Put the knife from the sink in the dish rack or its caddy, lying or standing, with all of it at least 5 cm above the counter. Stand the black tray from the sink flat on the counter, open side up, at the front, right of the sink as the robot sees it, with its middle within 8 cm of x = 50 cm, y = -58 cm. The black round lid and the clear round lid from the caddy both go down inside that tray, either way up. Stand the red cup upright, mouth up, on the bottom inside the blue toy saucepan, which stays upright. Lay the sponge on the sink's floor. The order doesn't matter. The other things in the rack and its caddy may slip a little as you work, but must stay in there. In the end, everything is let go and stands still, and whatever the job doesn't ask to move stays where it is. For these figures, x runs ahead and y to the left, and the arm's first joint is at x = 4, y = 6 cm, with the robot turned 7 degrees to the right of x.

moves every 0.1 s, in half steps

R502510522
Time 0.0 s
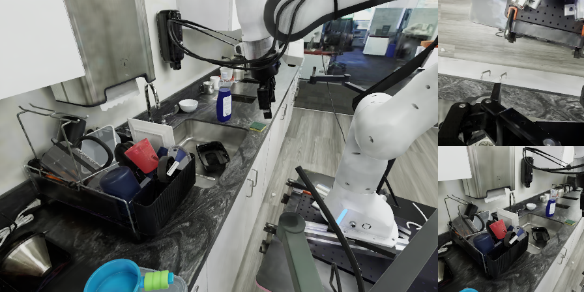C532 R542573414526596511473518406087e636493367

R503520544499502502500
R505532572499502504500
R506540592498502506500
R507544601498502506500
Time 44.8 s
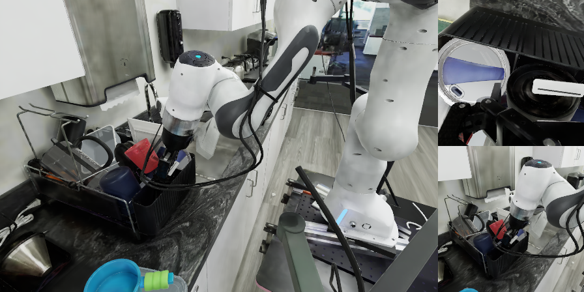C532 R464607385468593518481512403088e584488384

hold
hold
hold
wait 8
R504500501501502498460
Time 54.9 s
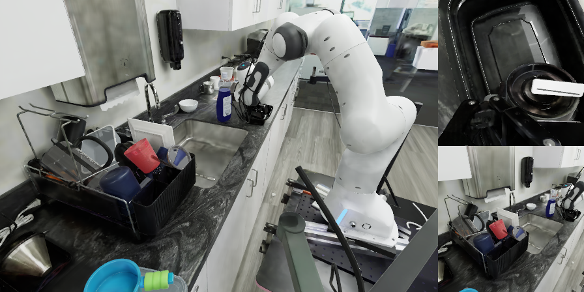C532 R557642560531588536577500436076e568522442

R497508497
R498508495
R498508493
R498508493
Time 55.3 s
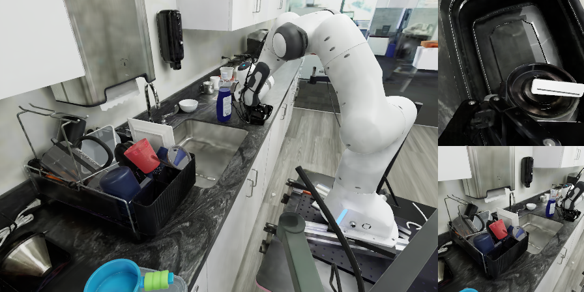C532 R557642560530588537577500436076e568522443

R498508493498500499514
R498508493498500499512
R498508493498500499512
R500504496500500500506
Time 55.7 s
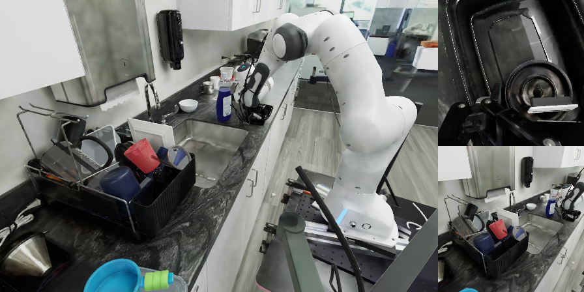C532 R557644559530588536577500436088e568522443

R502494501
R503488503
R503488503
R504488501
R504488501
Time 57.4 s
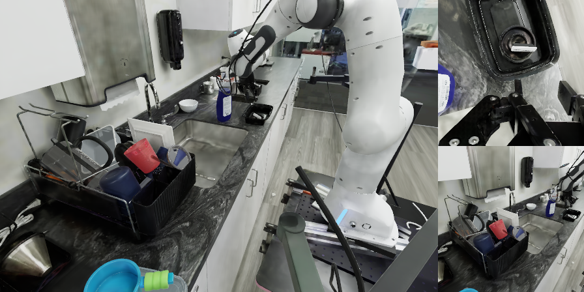C532 R544609539529591528578495437045e576501424

R443416350471494504500
R443416352471494504500
R442418354472494506500
R441418356472494506500
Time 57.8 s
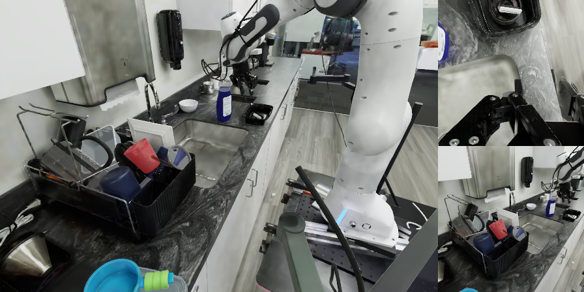C532 R534594517527594518579489439045e582494413

R449434369474494505500
R455446382475494503500
R459460393477494504500
R458470396477494504500
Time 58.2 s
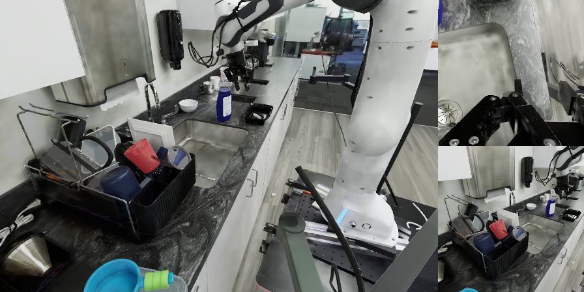C532 R528585503526596511580485441045e585491407

R455476398479496505500
R455478398479496505500
R454482395480496503500
R452486394480498503500
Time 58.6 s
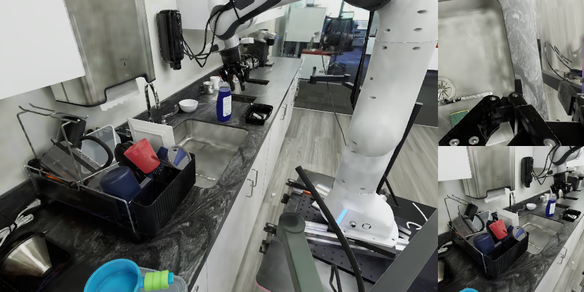C532 R521580489525597505581481445045e586489403

R451488392480498503500
R451494392480500503500
R453498392481500504500
R453500392481500504500
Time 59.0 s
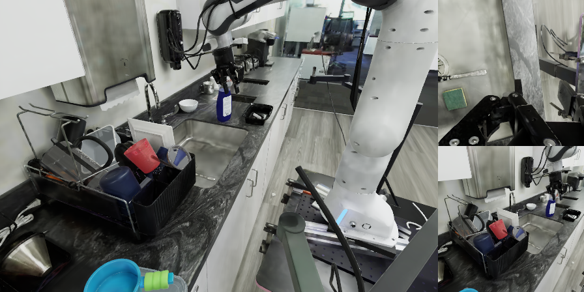C532 R514579476524597499582479447045e586489400

R453500392481500504500
R454500391480500503500
R453500392480500503500
R453500392480500503500
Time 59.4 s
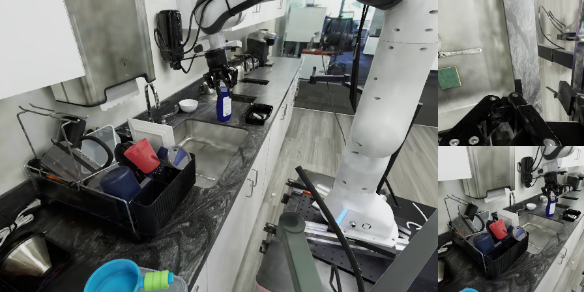C532 R508579462524597493583476450045e586488398

R453500392481500504500
R453498392481500504500
R456498391480500503500
R456496391480500503500
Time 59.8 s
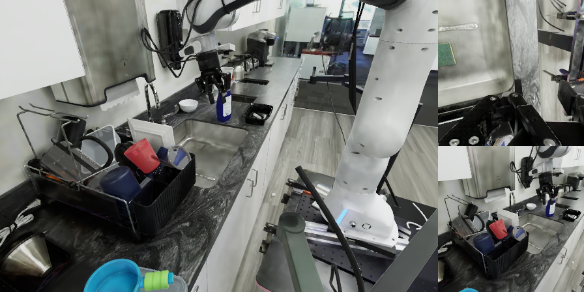C532 R501580449522597487584474452045e585488397

R455496393480500503500
R455496393480500501500
R453496392480500501500
R452496394480500501500
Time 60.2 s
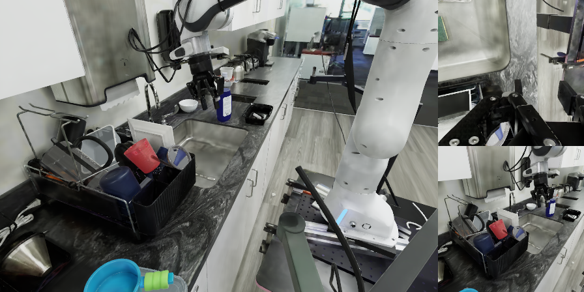C532 R495580435522596482584472454045e584488395

R450496395480498501500
R449498397480498501500
R446498398478500500500
R442502399478500500500
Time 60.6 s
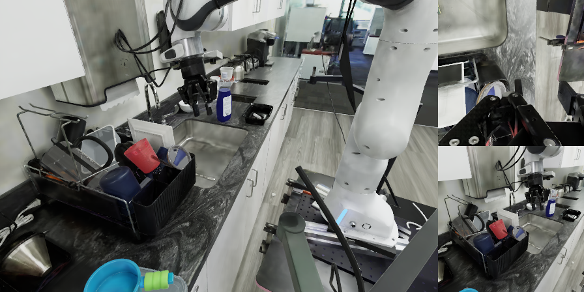C532 R489579421521595477585471457045e583488394

R434504402478500500500
R431504405478498500500
R417516426481498499500
R407528446485500499500
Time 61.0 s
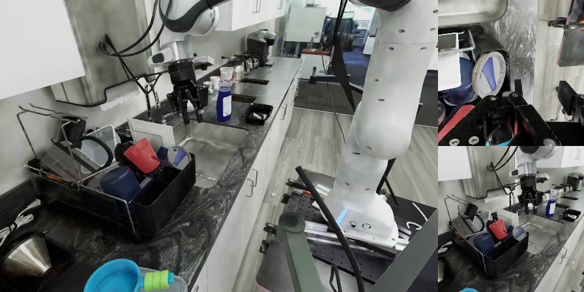C532 R482580409520594472586469459045e579490394

R403536463487500499500
R414534474487502499500
R419532482489502500500
R426526487489502500500
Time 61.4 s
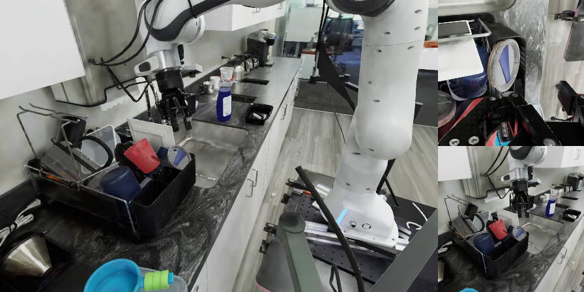C532 R474585407522593470586467460045e571493396

R430522488490502503500
R436520489490502503500
R443518487493502502500
R450516485493502502500
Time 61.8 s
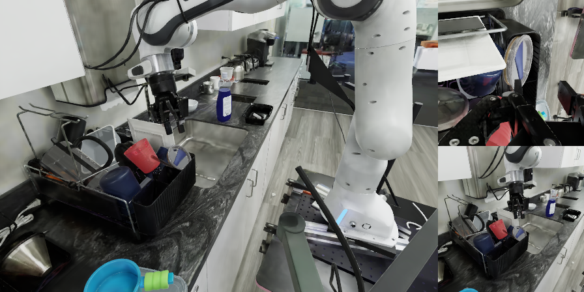C532 R469588408521593470586467460045e566496398

R452514486493500502500
R454514487493500502500
R456514487493500502500
R459514489493500502500
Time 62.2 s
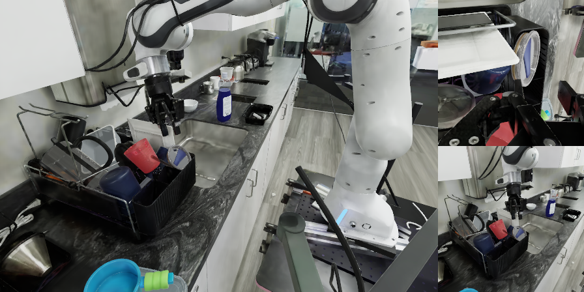C532 R466589407521593469586467460045e564497399

R466512489493502502500
R470508489493502502500
R473506488493502502500
R475506488493500502500
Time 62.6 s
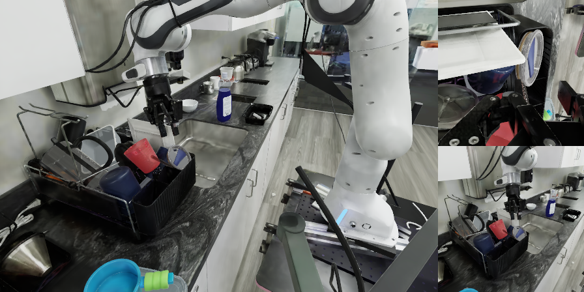C532 R464590407521593469586467460045e562498400

R475506486493500502500
R479506488494500500500
R485504490
R493502495
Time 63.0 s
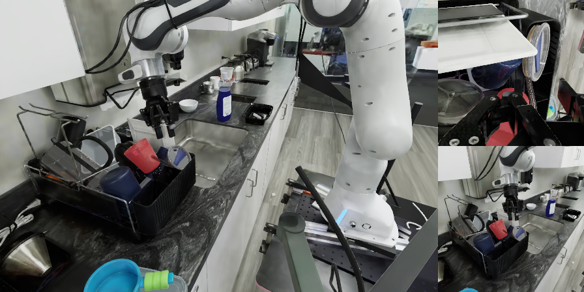C532 R461591406520592467586467461045e560500400

hold
R505494498
R509494499
R509494499
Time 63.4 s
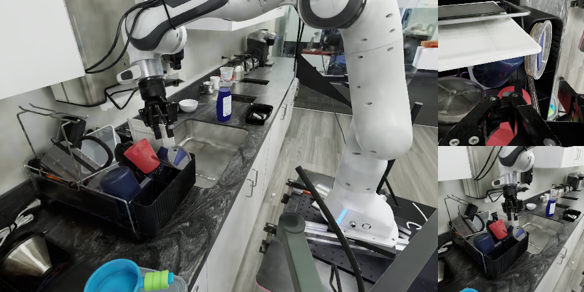C532 R461591406521592466586467461045e559501401

R507496498
R506498500
R504498500
R504498500
R504498501
R504498501
R504498501
R504498501
hold
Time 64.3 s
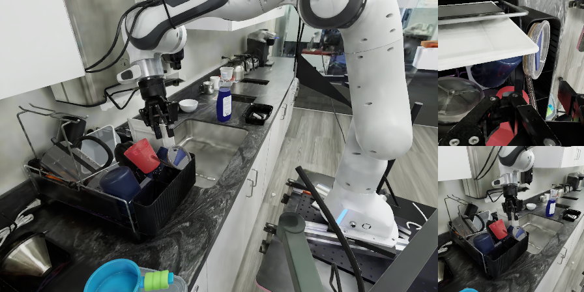C532 R461590406521592466586466461045e559501401

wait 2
R504502501
R504502501
R504502501
R507524492
R512542485
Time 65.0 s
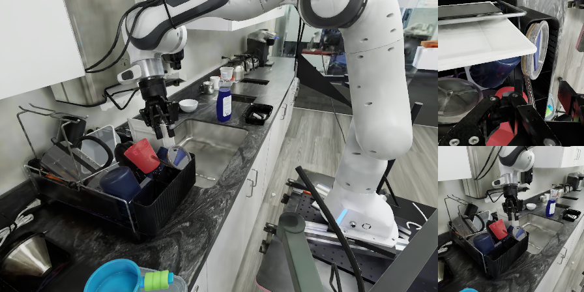C532 R462591405522592466585465461045e560500400

R508546484
R505548482
R501542481
R498536482502500507500
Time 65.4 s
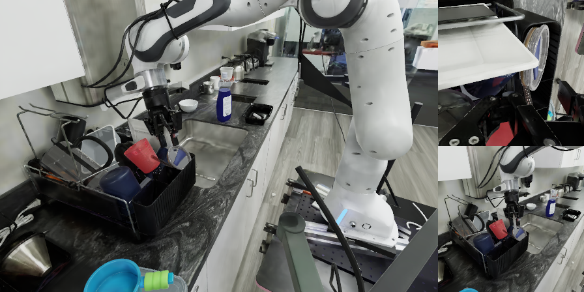C532 R464597404523591466585464461045e560500400

R497530484502500507500
R497522486502500507500
R496518488500500506500
R496516488500500506500
